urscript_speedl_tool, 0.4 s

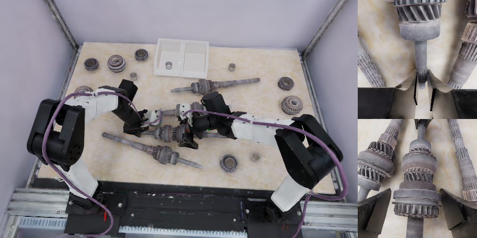R 12 780 343, -86 51 3, 5 3 100, 91. L -154 822 366, 46 88 -13, -12 -8 -99, 17. Camera 840, 0 89 46, 100 0 0

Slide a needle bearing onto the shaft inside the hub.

speedl(in_tool([0.027, -0.022, -0.101, -0.14, -0.38, 0.51]), a=5) # right
rq_move(0) # right
speedl(in_tool([0.014, 0.001, -0.018, 0.00, -0.08, 0.04]), a=5) # left
rq_move(255) # left
